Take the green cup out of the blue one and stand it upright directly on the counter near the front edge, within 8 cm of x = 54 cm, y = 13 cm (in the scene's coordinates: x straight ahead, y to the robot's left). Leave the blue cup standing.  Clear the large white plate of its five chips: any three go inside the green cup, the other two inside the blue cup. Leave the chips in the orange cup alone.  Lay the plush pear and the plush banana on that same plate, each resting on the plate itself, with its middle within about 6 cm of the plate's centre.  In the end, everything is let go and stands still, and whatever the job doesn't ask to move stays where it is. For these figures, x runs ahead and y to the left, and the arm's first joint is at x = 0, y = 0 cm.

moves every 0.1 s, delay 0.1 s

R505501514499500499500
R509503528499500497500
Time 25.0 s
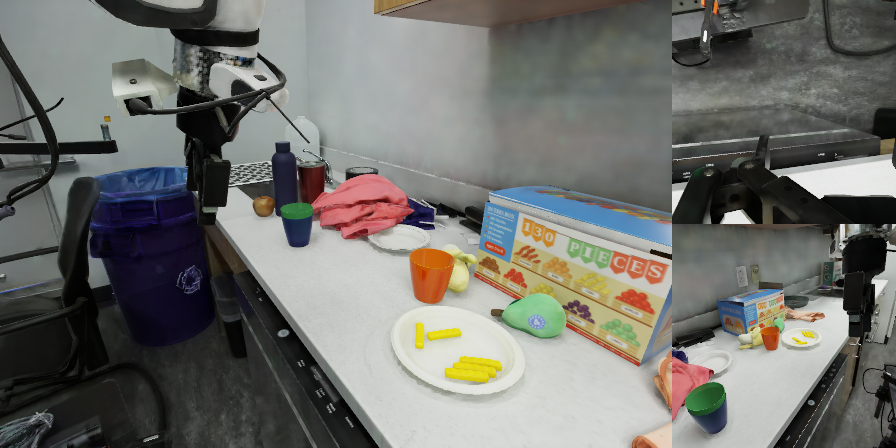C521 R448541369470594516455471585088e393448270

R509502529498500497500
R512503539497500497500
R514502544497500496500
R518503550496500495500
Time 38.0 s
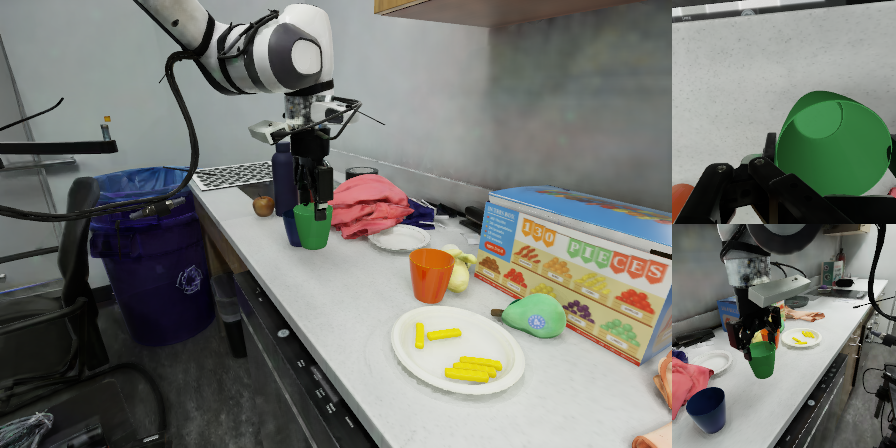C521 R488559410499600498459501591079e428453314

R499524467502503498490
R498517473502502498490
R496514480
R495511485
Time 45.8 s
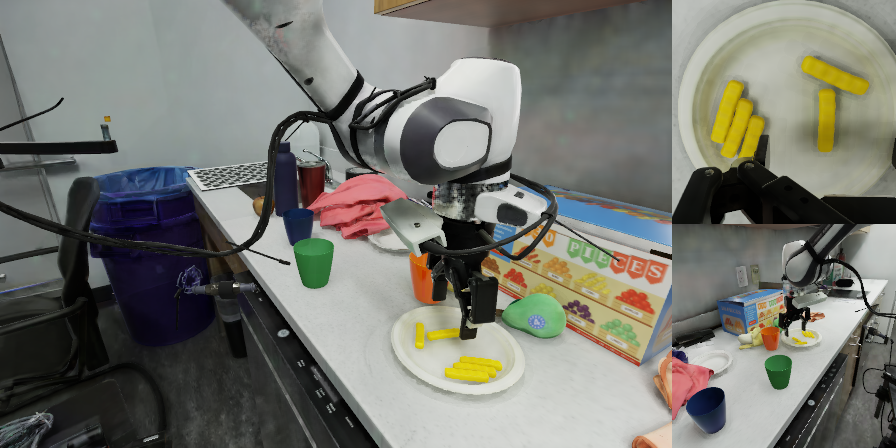C521 R542582355500600500486500599088e447459309

R497499500
R498499499
R498499498
R498499498
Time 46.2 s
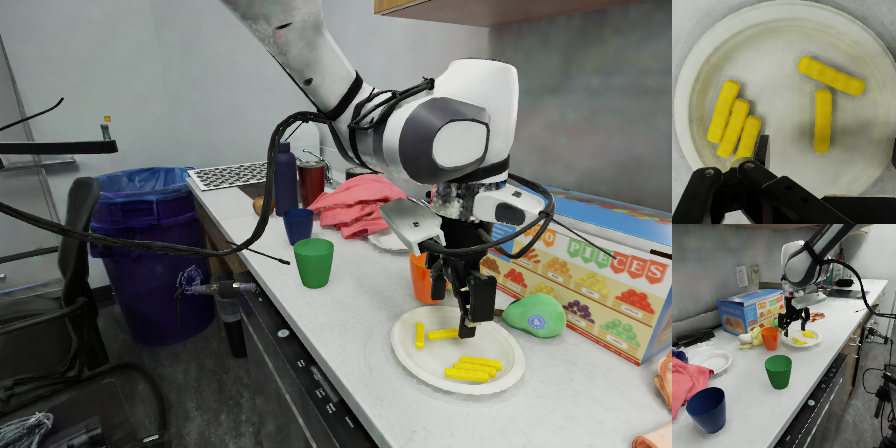C521 R541582356500600500486500599088e447460309

R498499499
R498499499
R498499499
R497501499500499500460
R496504498500498500460
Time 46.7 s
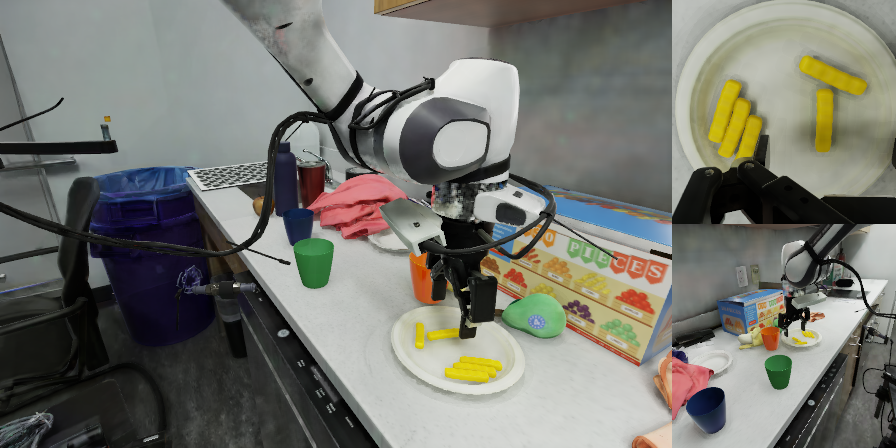C521 R542582356500600500486501599087e447460309

R495506498500497500460
R494509498500497500460
R494510498501497500460
R495511499501498500467
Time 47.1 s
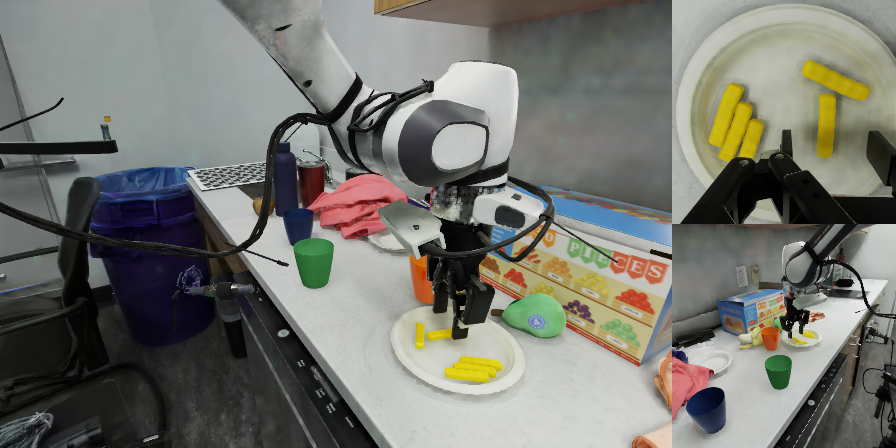C521 R541583355499600499484501599054e447460309

R497512500501499499476
R499513501501499499485
R500511501501499499493
R500509502
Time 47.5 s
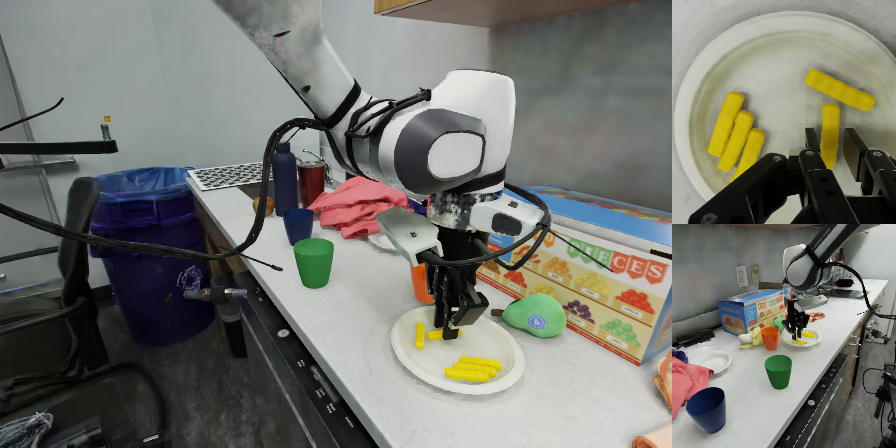C521 R540585355499600499483501599025e447460309

R500507502
R501505502
R501504502
R501504502
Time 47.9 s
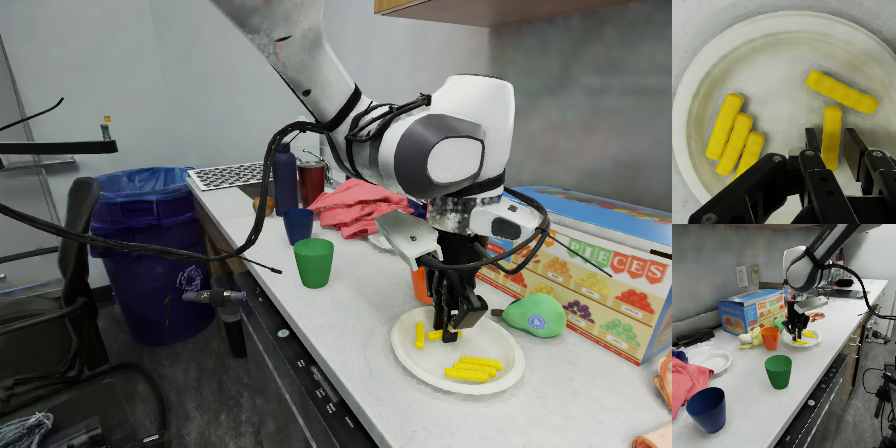C521 R539586354499600499483501599025e448460309

R500504502
R499503501
R499502501
hold
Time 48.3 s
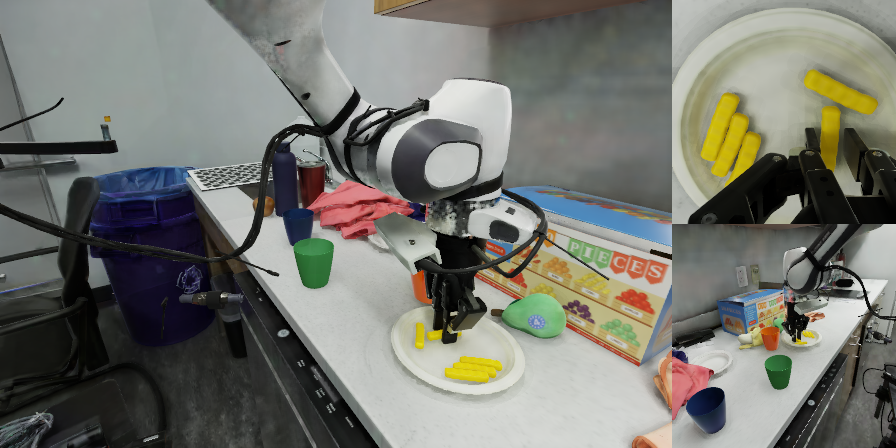C521 R540587355500600500483500598025e448460310

hold
hold
hold
hold
hold
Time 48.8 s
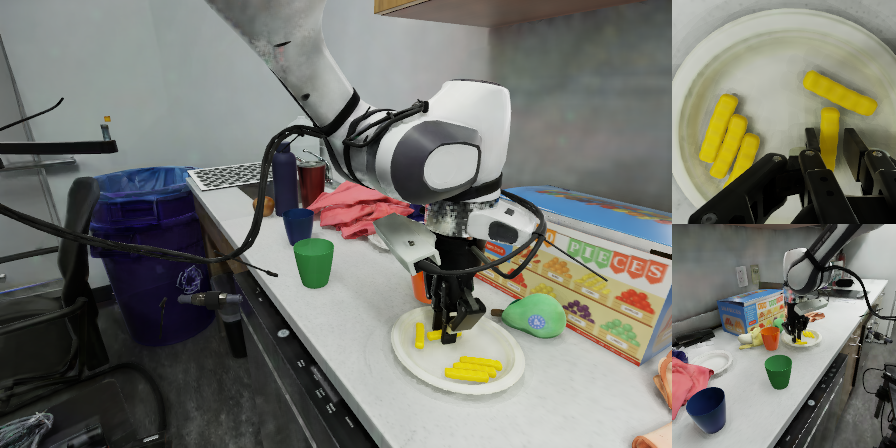C521 R539588355500600500483500598025e448460310

hold
hold
hold
R500499500500500500475
R500499500500500500475
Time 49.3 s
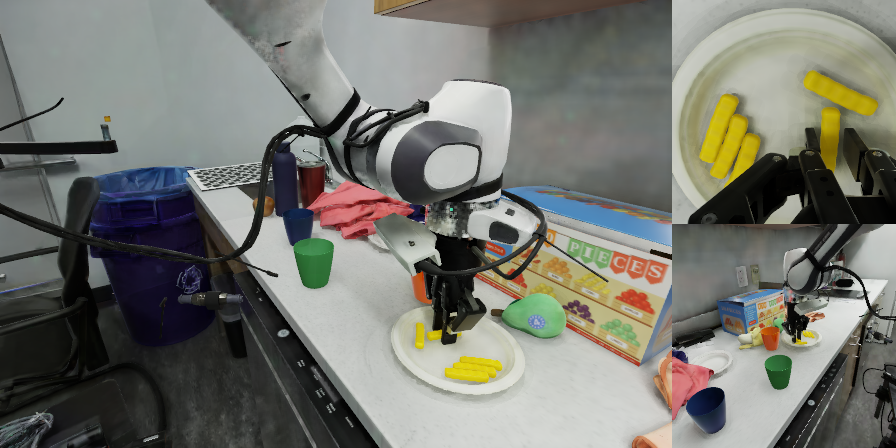C521 R539588355500600500483500598023e448460309

R500499499500500500478
R500498500500500500487
R500493500500500500489
R500488500500500500489
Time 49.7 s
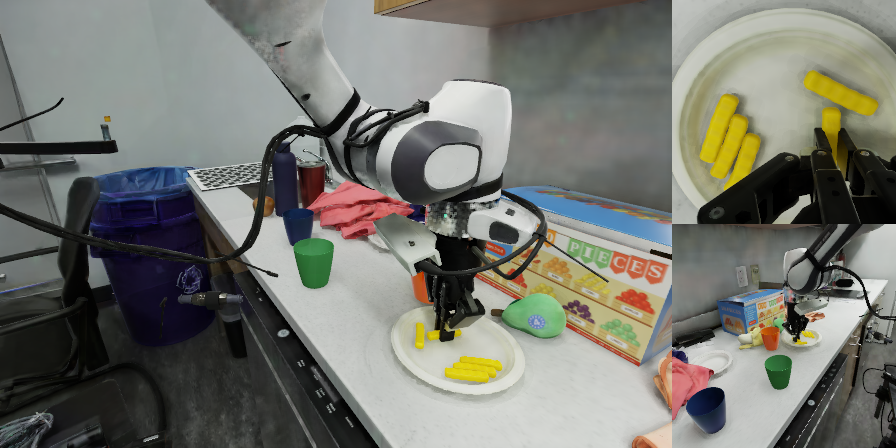C521 R540588355500600500483500598011e448460309

R499473501500499500489
R498460502500497500490
R490446511499494501490
R482437519499492501490
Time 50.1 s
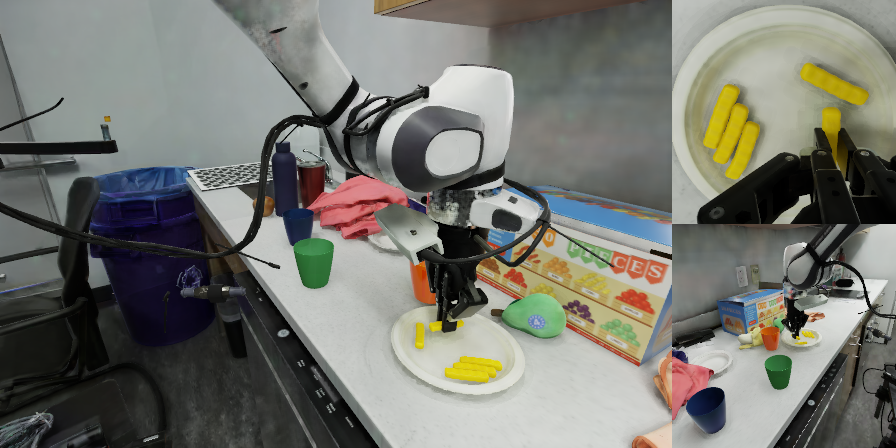C521 R540582356501600501481499598011e446459308

R475444527498492501490
R471455531497492500490
R470467531497493500490
R479481520496496500490
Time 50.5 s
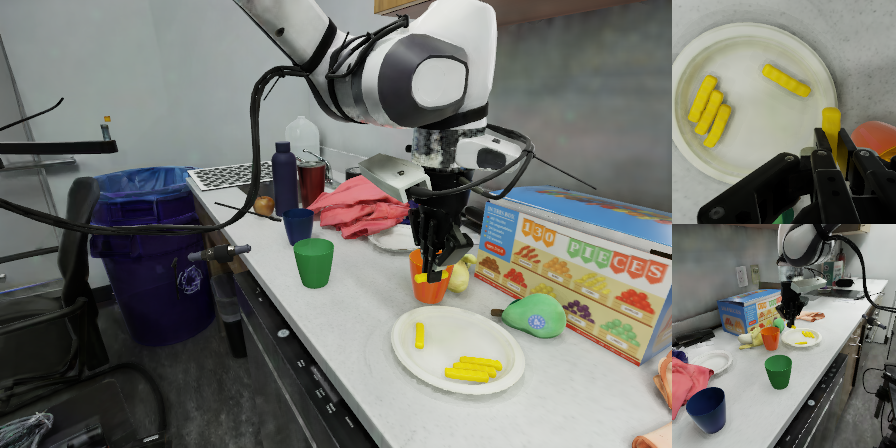C521 R534566365500600503473497596011e439454306

R480487520496497500490
R480489522495497500490
R476488528496496500490
R481489522496498500490
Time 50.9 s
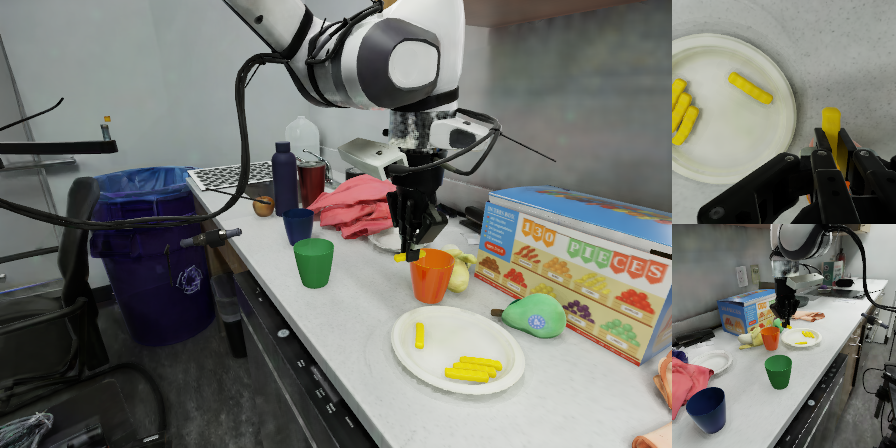C521 R528563374500600504467496594011e436453306

R480490523496498499490
R479491525496498499490
R475491529496497499490
R481492522495498499490
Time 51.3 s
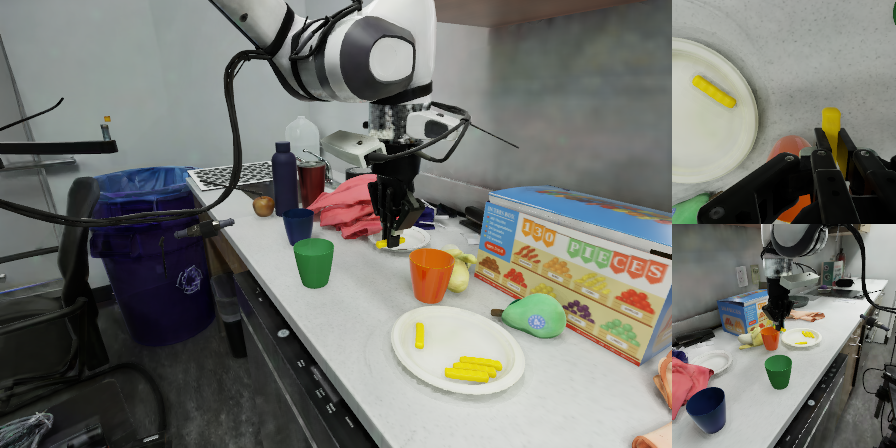C521 R521561383499600504462496592011e435453308

R480494524495498499490
R480495526496497499490
R477497531496497499490
R484498524496498499490
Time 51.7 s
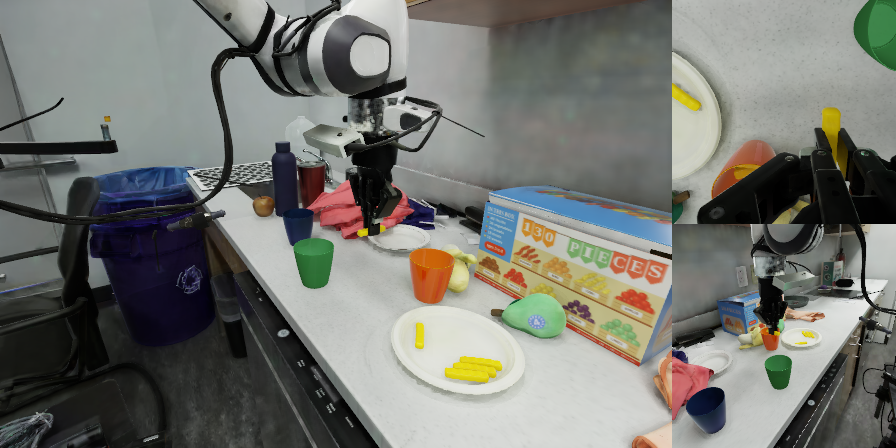C521 R514559392499600504457496590011e433453309

R483499526495498499490
R483501529495498499490
R480501535495497499490
R486502527496498499490
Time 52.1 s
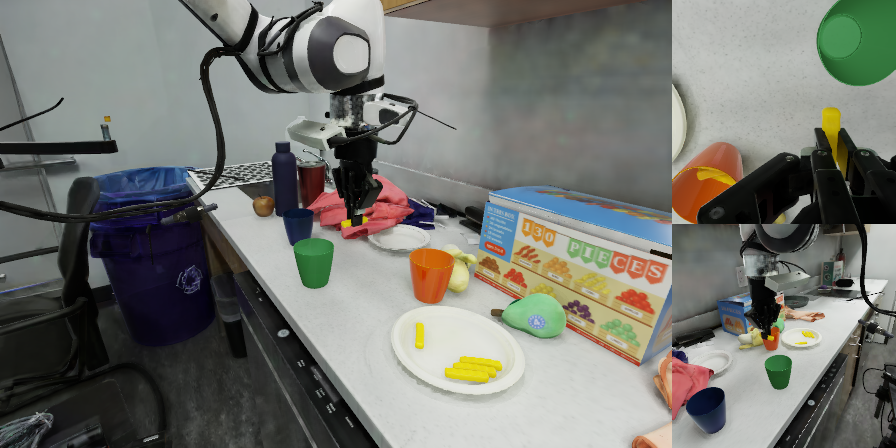C521 R507558400499600504453497588011e433454312

R485502529496498499490
R485502530496498499490
R481501535496497499490
R486502528495498499490
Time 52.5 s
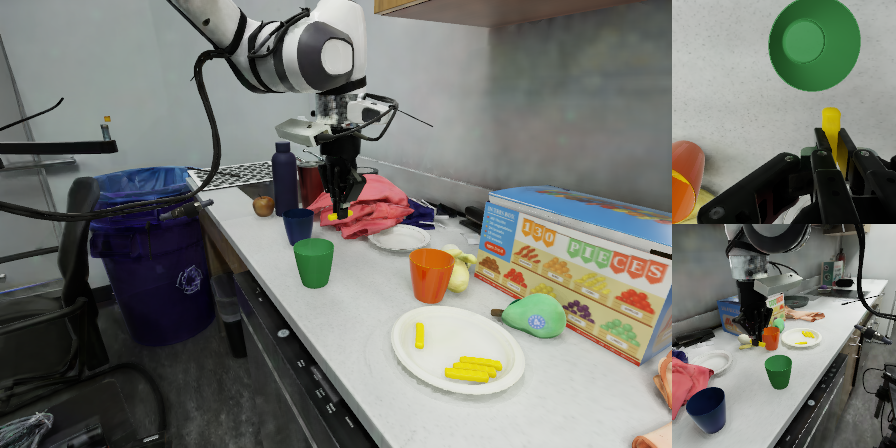C521 R501558408499600504449496586011e433455314

R485502530495498499490
R484503532495498498490
R481503537496497498490
R486504528496499498490
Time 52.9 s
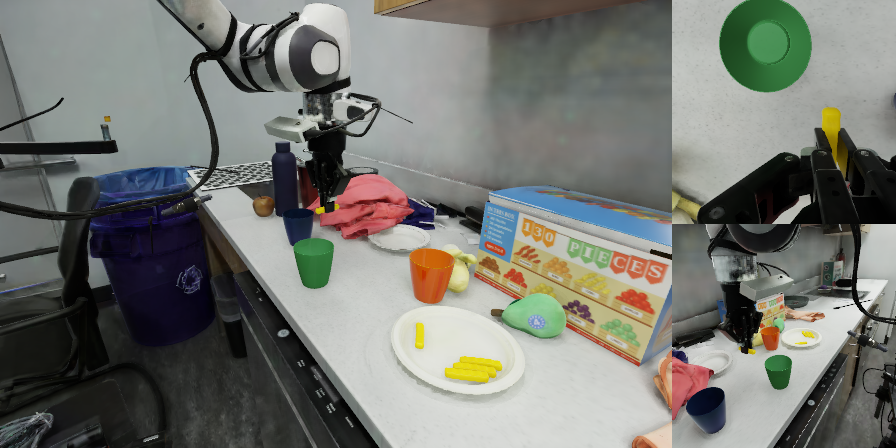C521 R495558417498600503445496583011e433457318

R485505530496498498490
R484506531496498498490
R481506537496497498490
R486505529496498498490
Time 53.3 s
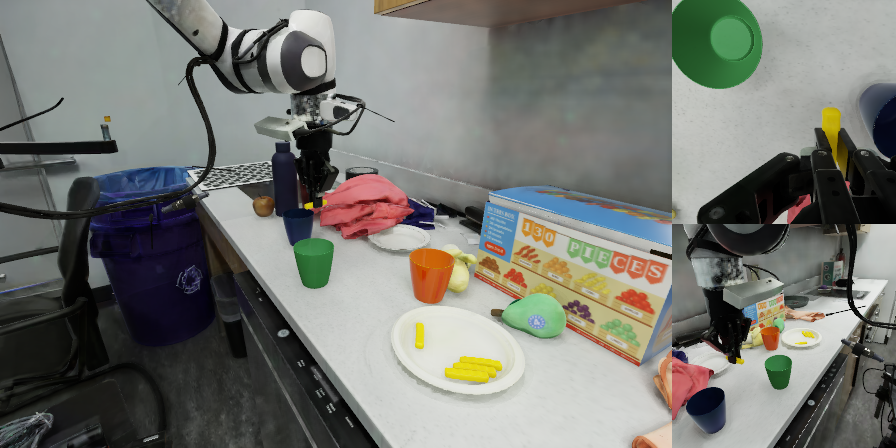C521 R489558426498600504440496580011e433459323

R486508530496498498490
R488510528496499498490
R488510528496499498490
R488510527496499498490
